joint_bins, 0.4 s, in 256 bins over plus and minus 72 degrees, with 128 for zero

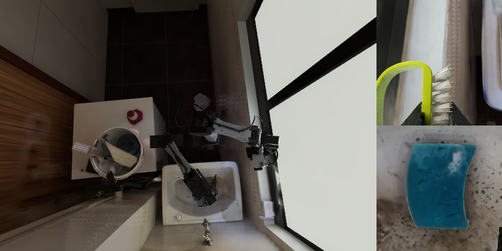R joints 35 161 81 1 10 38, 362 83 -129, 27 -3 -96, -7 -100 2, 92. L joints 76 66 47 -42 33 70, 153 371 279, 62 26 -74, 5 -95 -30, 14. Camera 133 -2 1228, -20 1 -98, 5 100 0

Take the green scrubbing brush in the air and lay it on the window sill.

125 147 142 135 124 126 251 129 140 127 135 130 129 25
